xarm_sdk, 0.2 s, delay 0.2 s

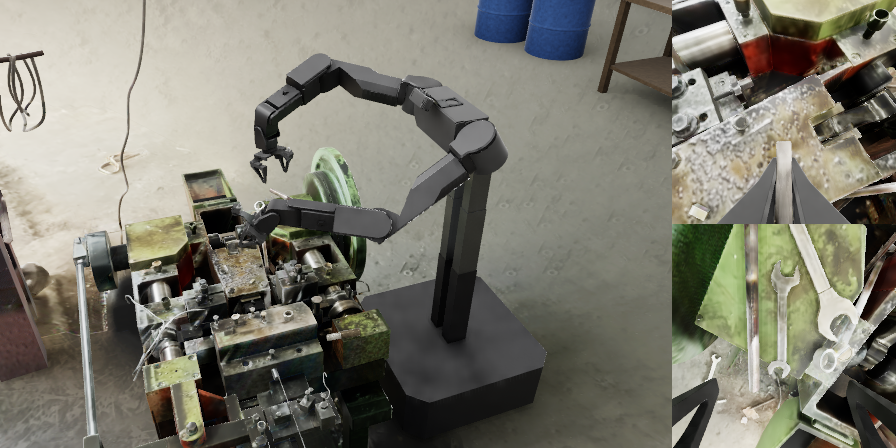R 504 -285 124, -8 15 -99, 86 52 0, 99. L 677 -16 53, 61 -29 -74, -41 -91 1, 10. Camera 871 1506 1155, -26 -78 -56, -95 32 0
right.set_servo_cartesian([504.0, -285.4, 123.5, 179.8, -9.8, 121.0])
right.set_gripper_position(845)
left.set_servo_cartesian([676.9, -16.3, 53.4, 179.0, -42.3, -23.8])
left.set_gripper_position(88)

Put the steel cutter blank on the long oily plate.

right.set_servo_cartesian([504.0, -285.6, 123.5, 179.9, -9.8, 121.0])
right.set_gripper_position(849)
left.set_servo_cartesian([670.1, -56.8, 31.5, 179.5, -41.2, -32.8])
left.set_gripper_position(0)
